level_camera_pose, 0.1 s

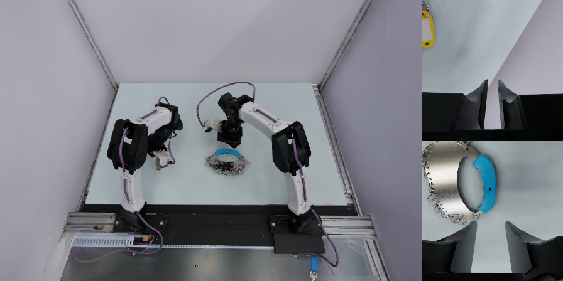R 85 877 524, -23 97 -2, 5 4 100, 44. L -310 863 479, -61 73 -30, -58 -67 -46, 14. Camera 967, -1 86 52, 100 1 0
R521719381477597498505504600044 L423716370439573470442433454014

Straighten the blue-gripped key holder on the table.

R521716382476597500505501600044
